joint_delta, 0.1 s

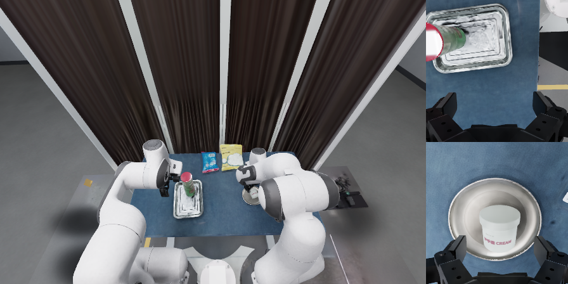R joints 17 11 -13 -141 0 143 -60, 437 -224 77, -16 -6 -99, 33 -94 0, 73. L joints 1 -40 -1 -153 1 113 45, 333 254 313, 0 3 -100, -100 1 0, 85. Camera -105 2 1150, 66 3 -75, 1 -100 -3

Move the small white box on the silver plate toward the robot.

R497549506498516549488501
